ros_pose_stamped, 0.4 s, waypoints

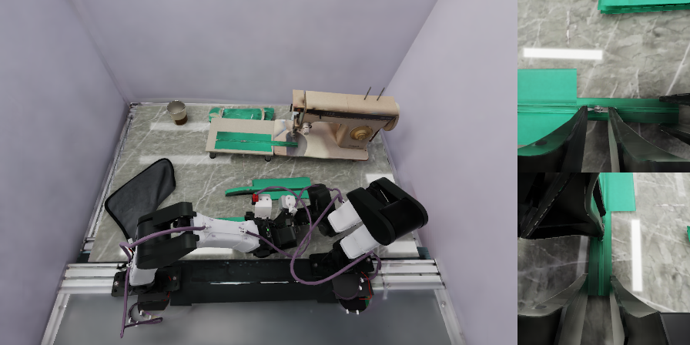R 145 -107 23, 2 95 -31, 100 -3 -1, 24. L 146 -38 24, 75 4 -67, -3 -99 -10, 24. Camera -134 -8 861, 51 -7 -86, -9 -100 2
right_pose: {position: {x: 0.1447, y: -0.1066, z: 0.0226}, orientation: {x: -0.583, y: -0.562, z: -0.416, w: 0.414}}
right_gripper: {position: 0.0241}
left_pose: {position: {x: 0.1460, y: -0.0377, z: 0.0240}, orientation: {x: -0.912, y: 0.035, z: -0.407, w: 0.040}}
left_gripper: {position: 0.0238}

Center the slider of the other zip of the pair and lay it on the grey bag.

right_pose: {position: {x: 0.1448, y: -0.1066, z: 0.0228}, orientation: {x: -0.583, y: -0.562, z: -0.416, w: 0.414}}
right_gripper: {position: 0.0000}
left_pose: {position: {x: 0.1450, y: -0.0383, z: 0.0193}, orientation: {x: -0.912, y: 0.035, z: -0.407, w: 0.039}}
left_gripper: {position: 0.0000}
